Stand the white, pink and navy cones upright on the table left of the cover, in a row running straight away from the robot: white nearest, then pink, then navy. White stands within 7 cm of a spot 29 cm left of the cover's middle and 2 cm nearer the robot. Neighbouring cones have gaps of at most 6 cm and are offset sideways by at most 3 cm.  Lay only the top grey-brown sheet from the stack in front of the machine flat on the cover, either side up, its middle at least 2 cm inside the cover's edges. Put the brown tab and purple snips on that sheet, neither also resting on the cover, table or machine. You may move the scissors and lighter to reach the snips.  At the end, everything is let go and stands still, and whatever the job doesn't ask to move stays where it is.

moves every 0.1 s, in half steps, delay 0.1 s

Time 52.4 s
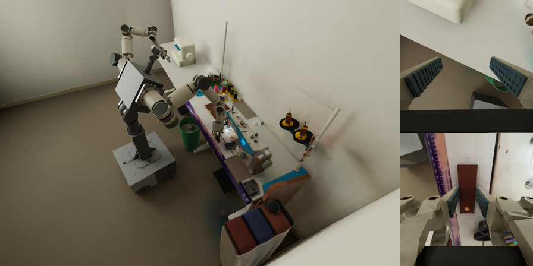C550 R530811500500600500593500538030e492682512 L406766721527591533577500437076e323682706 E454547

R500486500
hold
hold
hold
R489494532500502500500e481498521
R462484600500508500500e439498563
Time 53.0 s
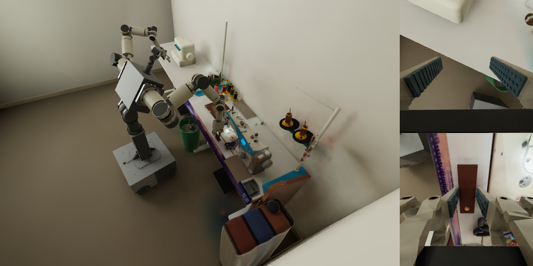C550 R530809501500600500593500537030e490680513 L406766721527591533577500437076e323682706 E454547

R436482639500510500500e406500586
R441488607e419504566
R474496543e465502526
R496500506
hold
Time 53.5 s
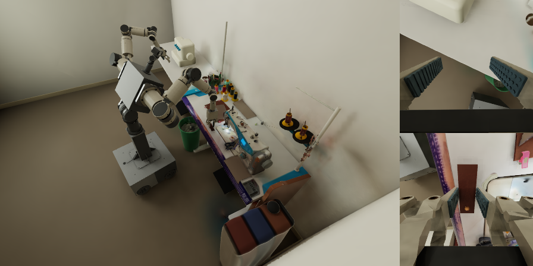C550 R519806524500600500594500533030e475680527 L405766721527591533578500437076e323682706 E454547

hold
hold
R506500510502502500500e502504502
R519502535506504498500e504512506
R535506567510506496500e508522510
R544506594514506495500e513532514
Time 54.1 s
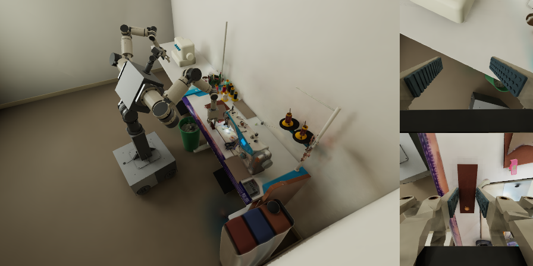C550 R522806530502600504595497531030e475682528 L405766721526591533578500437076e322682706 E454547

R544506616518506497500e515538515
R539504633520506499500e517542515
R527500637520504499500e513544516
R513498634520504501500e511544516
R503496624520502503500e511542514
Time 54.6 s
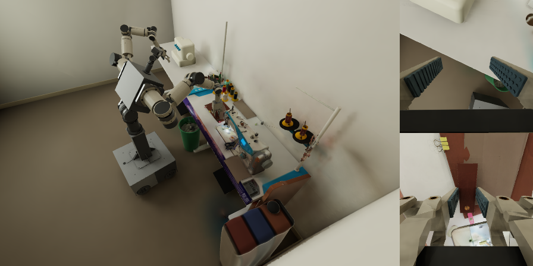C550 R532806565504598522597491524029e479692532 L405766721527591533578500437076e322682706 E454547

R494494604518500505500e508538510
R491494576512500506500e506528508
R494498542506500502500e504516504
R497500514e500506502
hold
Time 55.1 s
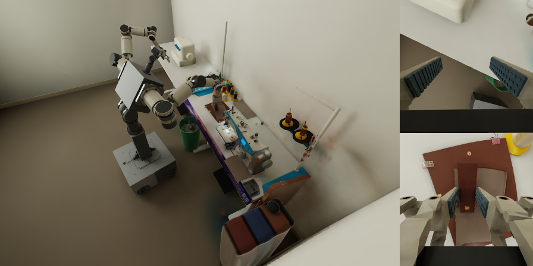C550 R531804587501594534597491522029e481700534 L405766721527591533578500437076e322682706 E454547

hold
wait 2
R500514500
R500526500
R500520500
R500506500500500500515
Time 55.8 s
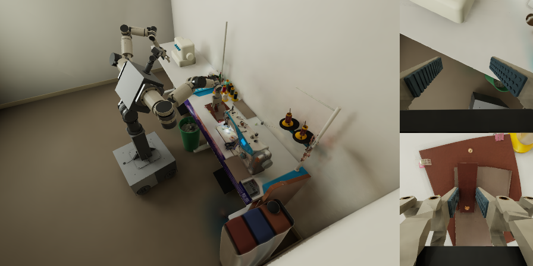C550 R531808587501594534597491522029e481701534 L405766721527591533578500437076e322682706 E454547

R500500500500500500515
R500500500500500500511
hold
hold
hold
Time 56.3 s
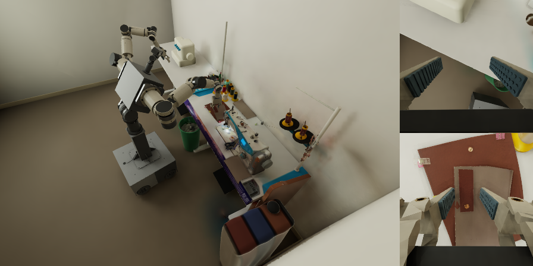C550 R531808587501594534597491522043e481700534 L405766721527591533578500437076e322682706 E454547

hold
R495474482
R493446466502502502500
R476436449508504504500
R460436433512506506500
R453436430514506505500
R451438428514506505500
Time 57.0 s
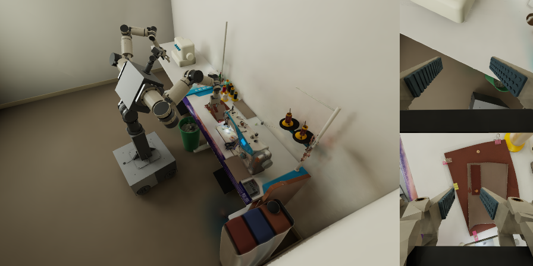C550 R524794574499592540598493519044e476683527 L405766721526591533578500437076e322682706 E454547

R451440426514508507500
R453440428514508507500
R453438428514508507500
R453438428514506505500
R458446438512506506500
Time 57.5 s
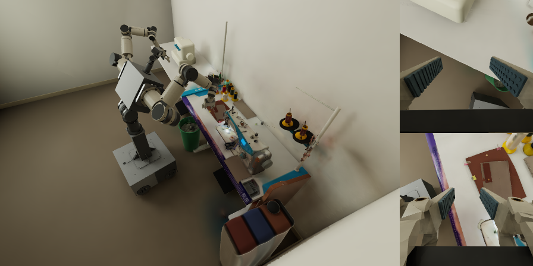C550 R510778553496586552599498512044e472662509 L405766721526591533578500437076e322682706 E454547

R464452445512506506500e485458420
R483476471506502502500e494478452
R498494498
hold
hold
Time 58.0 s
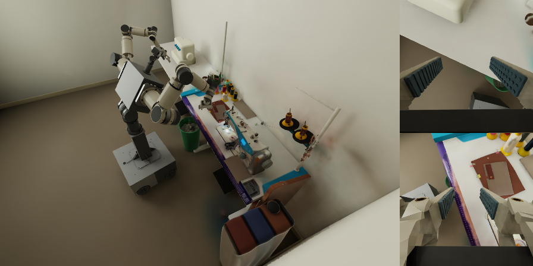C550 R504770543495582557600500508044e470655495 L407766721527591533577500437076e323682706 E454547

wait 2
R500502502504500502500e512504495
R502506504513502511500e540514488
R506510506521502519500e573532481
R518516501529504523500e599550470
R536522488535510524500e614572457
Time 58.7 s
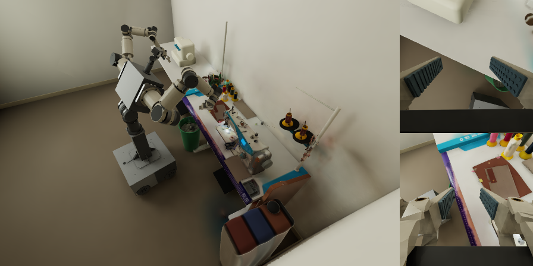C550 R505772544488574567599509508044e480660491 L407766721527591533577500437076e323682706 E454547

R555528470539516520500e616590445
R570532443541522512500e607604431
R576540413534526503500e589610424
R575546391526530495500e567606419
R563544381520528489500e547598420
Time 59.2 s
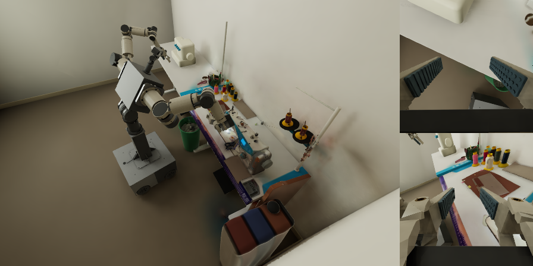C550 R521779530495544590598519496044e507685476 L406766721527591533577500437076e323682706 E454547

R547538384511524486500e529580429
R530528403505518488500e514558443
R515518439502510492500e507534466
R505508476500504496500e501514486
R502502494
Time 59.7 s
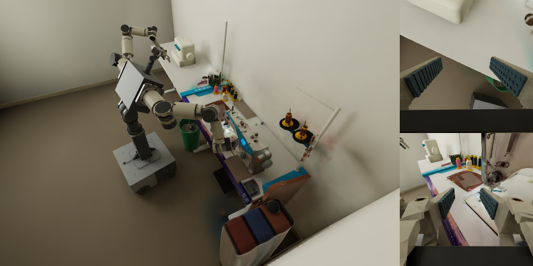C550 R530786507513535593598511482044e514701461 L407766721527591533577500437076e324682706 E454547

hold
hold
hold
R508506496502504500500e502510496
R525522485504514500500e508532490
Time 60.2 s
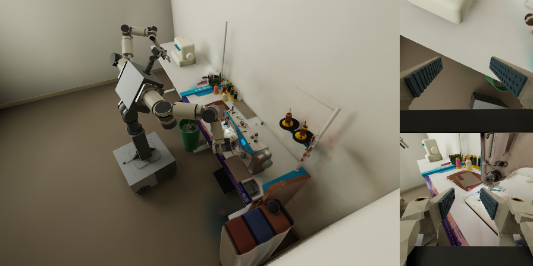C550 R531786506514535593598510481044e514703460 L407766721527591533577500437076e324682706 E454547

R545542466506526502500e509556480
R557558441506534500500e509574470
R562564415502538496500e502580462
R561562391500542494500e496576456
R557550379498540492500e490568452
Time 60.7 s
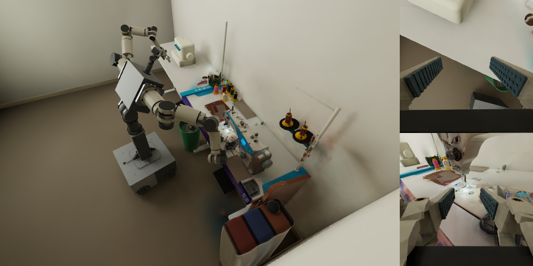C550 R546799491542530586588509454044e515718453 L406766721527591533577500437076e323682706 E454547

R545538380494534490500e486552457
R532524399491526488500e486538465
R515512437494514492500e491522478
R505504478e498508492
R500500496
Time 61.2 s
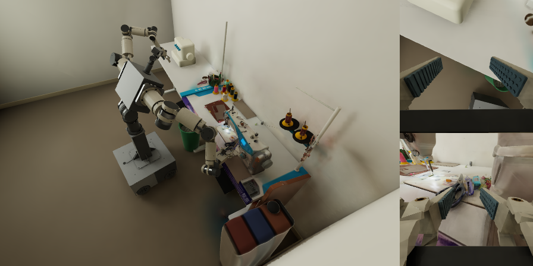C550 R555806467563529572575500434044e512730444 L407766721527591533577500437076e324682706 E454547

hold
hold
hold
R510506494502500498487
R520510491506500496487
R520514491506500496492
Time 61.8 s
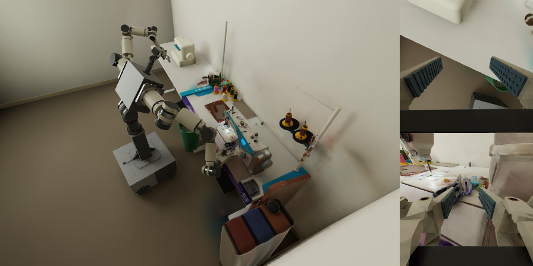C550 R557807466564527572575500434036e512732444 L407766721527591533577500437076e324682706 E454547

R516518499504500498492
R512522507502500500493
R510516508500500500495
R497506512500500500514
R485500519500500500515
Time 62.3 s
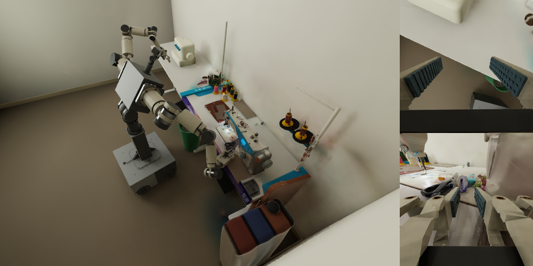C550 R560811467564524573575500434027e511739445 L407766721527591533577500437076e324682706 E454547

R485500519500500500510
R487500517
R490500510
R502500500500500500492
R510500494500500500492
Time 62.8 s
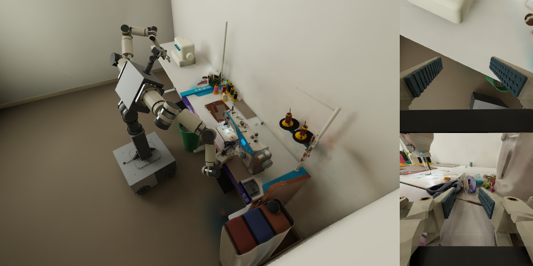C550 R557811470564524573575500434038e512738447 L407766721527591533577500437076e324682706 E454547

R512498491500500500494
R510500500
R508500508
R508500510
R506500508
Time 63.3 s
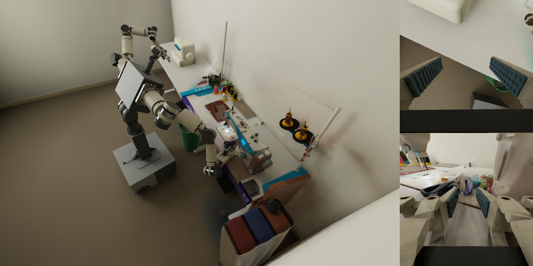C550 R560811470564524573575500434032e512738447 L407766721527591533577500437076e324682706 E454547

R506500508
R506500506
R504500506
R504500506
R502500504
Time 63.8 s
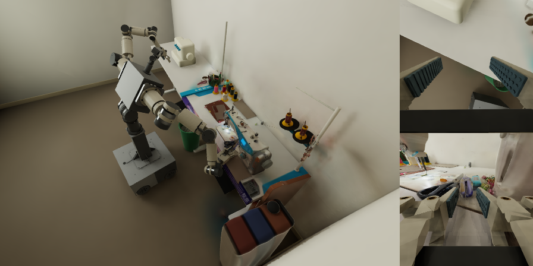C550 R561811472564524573575500434032e513738447 L407766721527591533577500437076e324682706 E454547

R500500504500500500513
R498500504500500500513
R498500504500500500509
R498500506
R498500506
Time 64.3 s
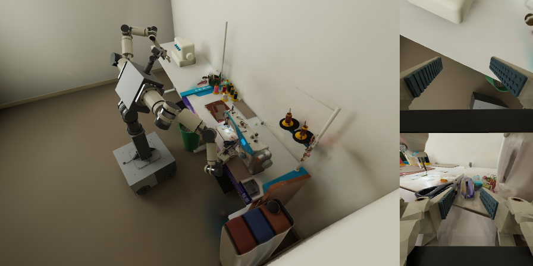C550 R561811473564524573575500434044e513737448 L407766721527591533577500437076e324682706 E454547

R498502504
R498502504
hold
R502498500
R504498500
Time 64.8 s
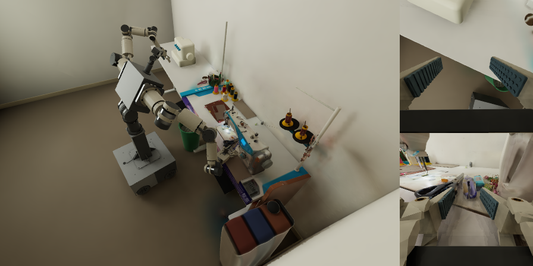C550 R561811474564524573575500434044e513737448 L407766721527591533577500437076e324682706 E454547

R504500498
R504500498
hold
hold
hold
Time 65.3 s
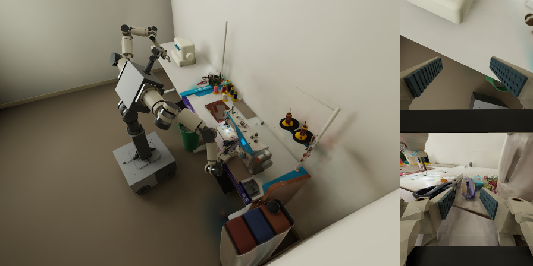C550 R561811473564524573575500434044e513736449 L407766721527591533577500437076e324682706 E454547

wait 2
R506500506496500504492
R511500512490502508492
R513496513490502508490
R513496513492502506495
R506498508496500504466
R502498504500500500468
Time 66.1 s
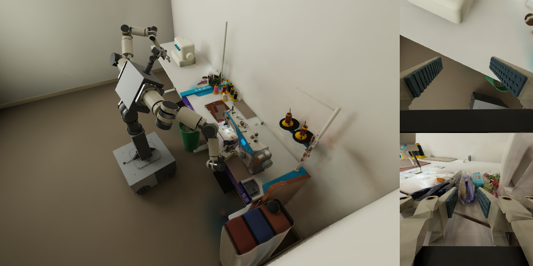C550 R564811476563534569574500433027e515728450 L407766721527591533577500437076e324682706 E454547

R500500500500500500480
R498500500498500500481
R500500500500500500481
R482478493
R461458484
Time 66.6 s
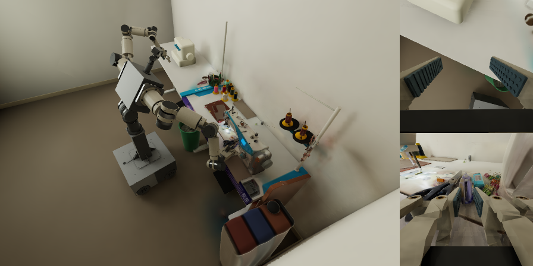C550 R563810476563534570574500433020e514726450 L406766721527591533577500437076e323682706 E454547

R443444478498498500490
R427438475496496500490
R424440503490484502490
R423444531486474507490
R426440539484472507490
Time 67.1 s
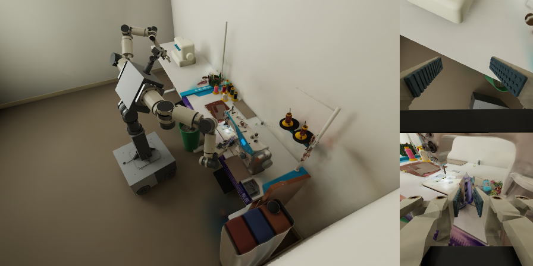C550 R544796474555540573580499440021e511709446 L407766721527591533577500437076e324682707 E454547

R426442539484470507490
R424444541484470507490
R422444542482470507490
R424444539482470507490
R424444539484470507490
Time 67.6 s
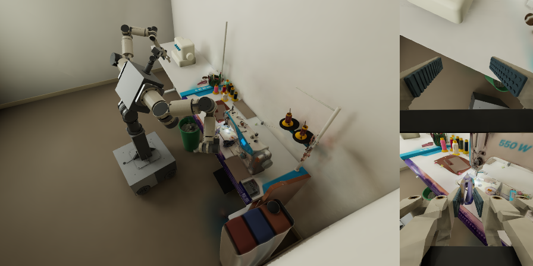C550 R522780485529556578594498466021e509690464 L407766721527591533577500437076e324682707 E454547

R431450535486474505490
R443458529486478505490
R471478515492488502490
R496496504
hold
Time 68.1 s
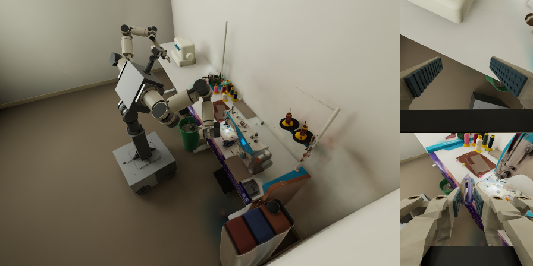C550 R508770492512564575599500484021e503680482 L406766721527591533578500437076e323682706 E454547

hold
hold
R500502502e500500500
R504512510500496498490e504506502
R509526522502494498490e508514506
R511536536504492498490e512520510
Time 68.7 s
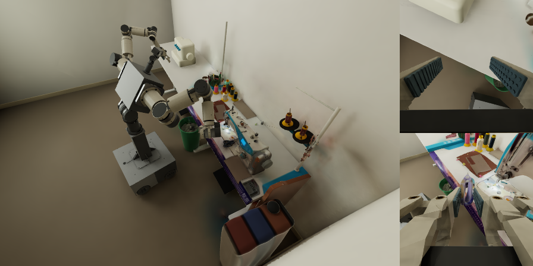C550 R509773494511564576599499486021e504682482 L406766721527591533578500437076e323682706 E454547

R516546549504490498490e513524515
R518554559504490496490e515530517
R521558571508492496490e517534517
R524558585510494496490e517538517
R524556595512498496490e517540517
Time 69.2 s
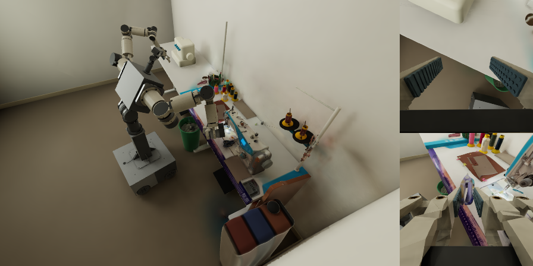C550 R514787511508560580600496494021e508690486 L406766721527591533578500437076e323682706 E454547

R524552603514500495490e517542515
R526548607516504495490e517544513
R531542609516508497490e516544511
R534534607516512499490e512542509
R536526601516516499490e512542507
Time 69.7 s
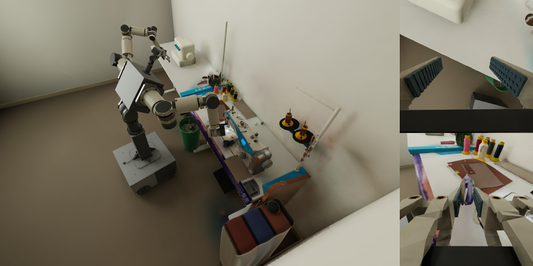C550 R523800540514548587599493488020e512701490 L406766721527591533578500437076e323682706 E454547

R538520591514518501490e510540506
R539514578514518503490e510536504
R541512564512518503490e508534500
R538508552510518504490e506528500
R532506539508516504490e504522500
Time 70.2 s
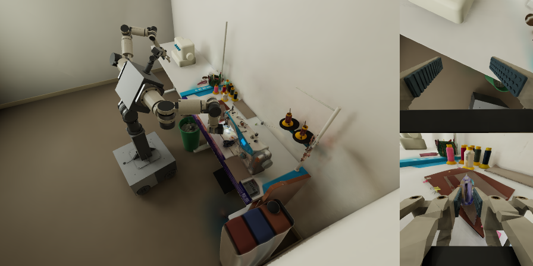C550 R534805562529537589595497470019e515711491 L406766721527591533578500437076e323682706 E454547

R523504527504512504490e504516498
R513502513502506502490e502508498
R504500504e500504500
hold
hold
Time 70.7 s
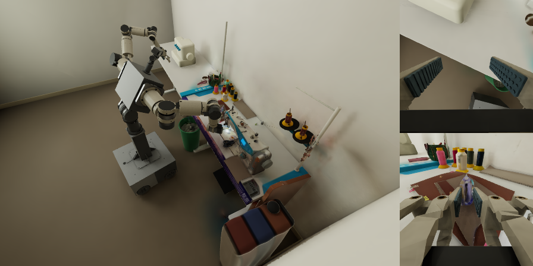C550 R539805567534534587593500463019e516715491 L406766721527591533578500437076e323682706 E454547

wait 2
R500514500
R500526500
R498524500
R498512500500500500519
R500502500500500500519
R500500500500500500515
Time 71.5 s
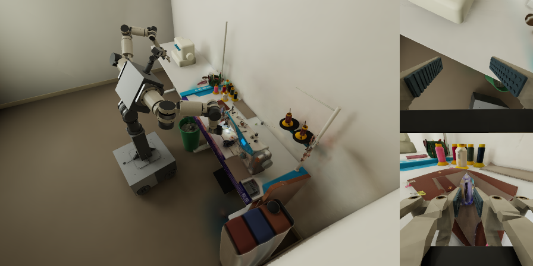C550 R539809567534534587593500463027e516718492 L406766721527591533578500437076e323682706 E454547

hold
hold
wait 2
R489482482
R481464467
R462452459
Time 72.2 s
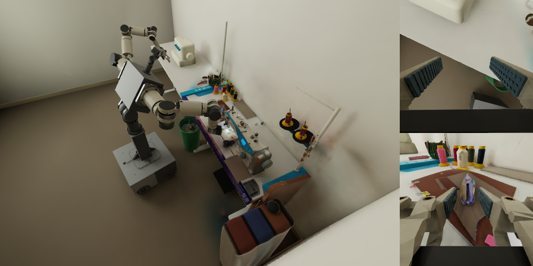C550 R537807565534534588593500464036e516716490 L406766721527591533578500437076e323682706 E454547

R442446454
R440446454
R440448454
R440446454
R440446454
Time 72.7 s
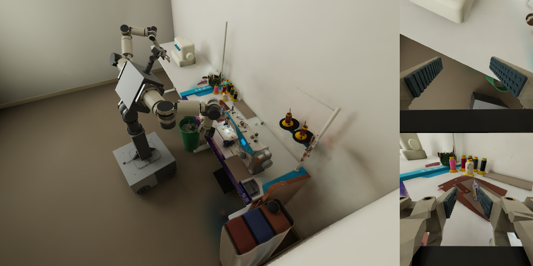C550 R521792553534534588593500464036e516705480 L406766721526591533578500437076e323682706 E454547

R448456460
R459464468
R479480483
R498496496
hold
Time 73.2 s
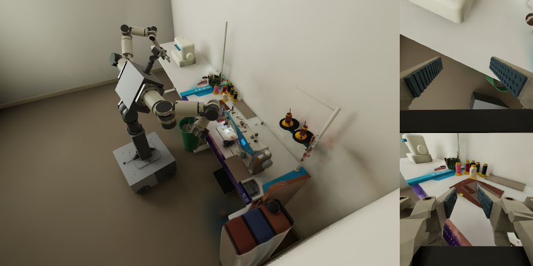C550 R510783545534534587593500463036e515701473 L406766721527591533578500437076e323682706 E454547

hold
B502496495
B505491490
B507487486
B509484484
B509483482
B510482481
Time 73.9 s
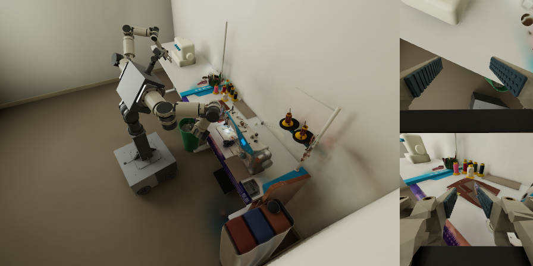C550 R513783540536534587592500462036e517701468 L412766718527591532576500436076e329682705 E454547

B510482481
B510483481
B510483481
B509483481
B509483481
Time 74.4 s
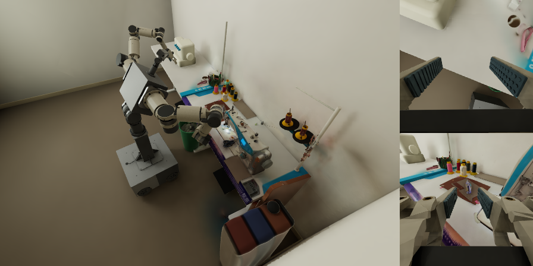C550 R519783530540534585591500458036e520701458 L426766713529591531574500432076e342682703 E454547

B509483481
B510483481
B510483481
B510483481
B510483481
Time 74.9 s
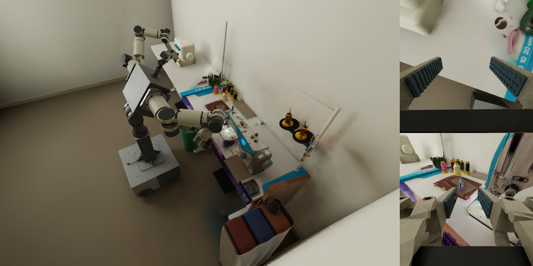C550 R524783520544534583589500454036e522701448 L439766706530591530570500429076e355682701 E454547

B510483481
B510483481
B509483481
B509483481
B509483481
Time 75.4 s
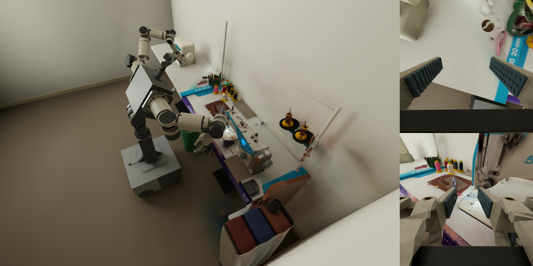C550 R529783509547534581587500450036e523701438 L453766699531591529567500426076e369682697 E454547

B510483481
B510483482
B510483481
B510482481
B510483481
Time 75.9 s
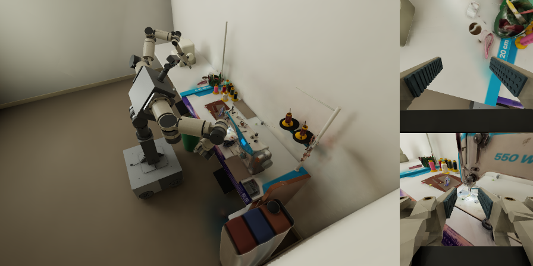C550 R534783498551534579584500446036e525701427 L465766692532591527564500423076e381682693 E454547

B510483481
B510483481
B510483481
B510483481
B510483481
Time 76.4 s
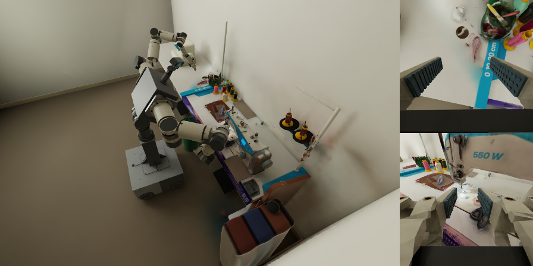C550 R538783487554534577582500442036e525701417 L478766684534591526561500420076e394682689 E454547

B510483482
B510483482
B510483481
B510483481
B509483481
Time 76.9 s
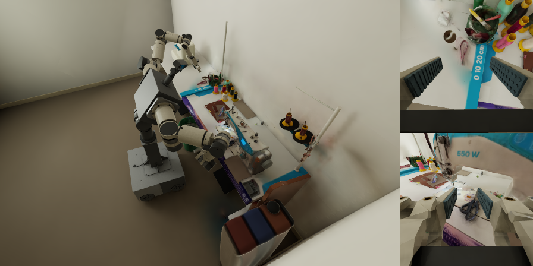C550 R541783477557534574579500439036e526701406 L490766675535591524557500418076e406682684 E454547

B509483481
B509483481
B510483481
B510483481
B510483481
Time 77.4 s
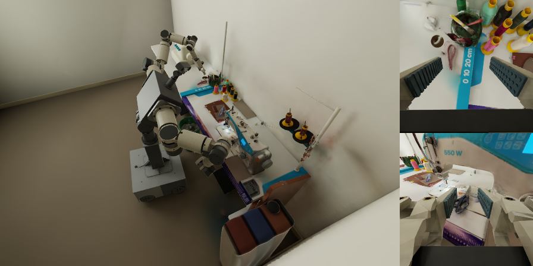C550 R544783465561534572576500436036e526701396 L502766666536591523553500415076e418682678 E454547

B510483481
B510483481
B510483481
B508487487
B505492492
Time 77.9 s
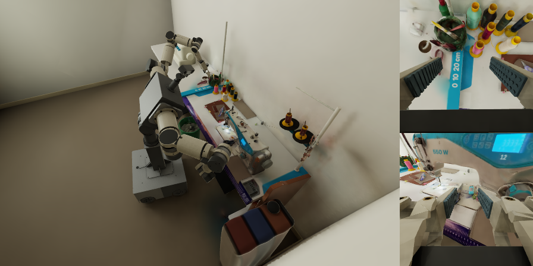C550 R546783454564534569574500432036e525701386 L513766656537591521550500413076e430682673 E454547

B503496496
hold
hold
hold
E930482
